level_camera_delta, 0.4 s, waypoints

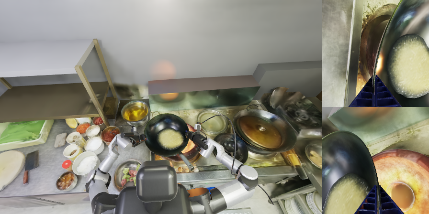R 196 1005 654, -34 44 83, 88 46 11, 5. L -142 1037 597, 45 72 53, 79 -60 14, 3. Camera 1227, -2 73 68, 100 2 0

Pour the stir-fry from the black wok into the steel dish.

R601508498487520497495 L594502555486520498497
